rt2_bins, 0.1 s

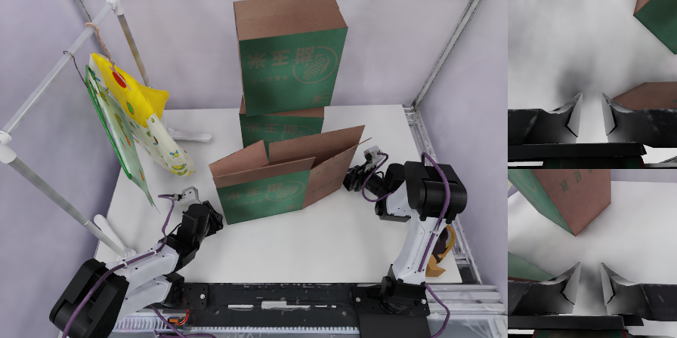R 414 -231 24, 76 62 -21, 58 -78 -23, 39. L 239 209 27, 80 -7 -60, 21 -90 39, 36. Camera -147 24 953, 53 5 -85, 3 -100 -5

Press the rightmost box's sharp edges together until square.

0 127 133 129 128 128 131 135 128 125 132 127 127 130 146
